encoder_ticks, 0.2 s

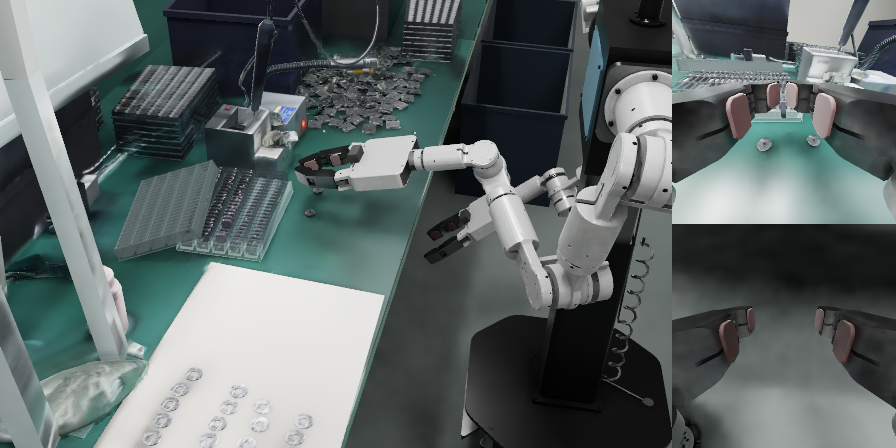R joints 77 -105 105 58 -59 8 -144, 410 -438 -418, 74 0 -67, 0 -100 0, 101. L joints -96 -106 156 -92 64 67 -67, 711 19 105, 95 -13 -29, -12 -99 6, 20. Torso joints 189. Base. Camera 303 1677 1165, 15 -80 -58, -98 -19 0
2928,856,3246,2702,1377,2134,413,101,961,846,3825,1007,2771,2814,1285,20,189,0,0,2048

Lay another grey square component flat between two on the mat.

2928,856,3246,2702,1377,2134,413,101,969,845,3825,1024,2786,2806,1264,20,189,0,0,2048
